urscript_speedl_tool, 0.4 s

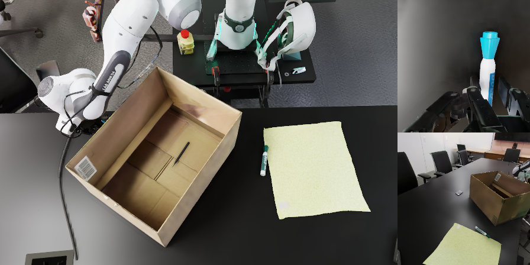R -384 1130 583, 26 97 3, 93 -26 26, 28. Camera 1149, -1 89 46, 100 1 0

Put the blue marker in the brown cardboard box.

speedl(in_tool([0.000, -0.001, 0.000, 0.00, 0.00, 0.00]), a=5)
rq_move(168)
